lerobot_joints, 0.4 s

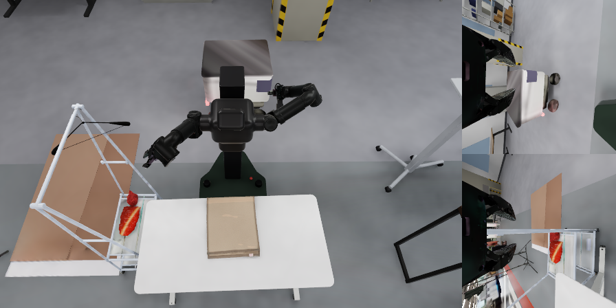R joints 56 -160 41 -149 -73 34 -47, 74 -613 202, 5 -71 -71, 100 7 0, 66. L joints 134 57 -9 -116 57 1 25, -554 336 229, -71 -4 -71, 6 -100 -1, 66. Camera 1062 13 1807, -55 -1 -84, 0 100 -1
{"right_j1.pos": 55.5, "right_j2.pos": -160.5, "right_j3.pos": 40.6, "right_j4.pos": -148.5, "right_j5.pos": -73.4, "right_j6.pos": 33.5, "right_j7.pos": -47.5, "right_grip.pos": 70, "left_j1.pos": 134.1, "left_j2.pos": 56.9, "left_j3.pos": -9.2, "left_j4.pos": -115.7, "left_j5.pos": 57.0, "left_j6.pos": 1.2, "left_j7.pos": 24.6, "left_grip.pos": 70}

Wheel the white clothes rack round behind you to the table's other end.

{"done": true}
